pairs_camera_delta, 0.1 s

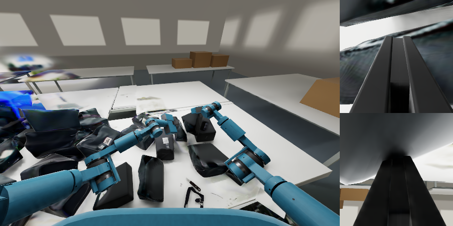R 220 -18 921, -16 7 98, -97 16 -17, 0. L 59 92 859, 57 13 81, 27 90 -34, 0. Base. Camera 744, 0 -83 -56

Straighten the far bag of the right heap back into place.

R: position x=+9 y=+0 z=+1 rotation rx=+0.0 ry=+0.0 rz=-0.1 | L: position x=+0 y=+0 z=+0 | base forward=+0 left=+0 turn_left=+0.0
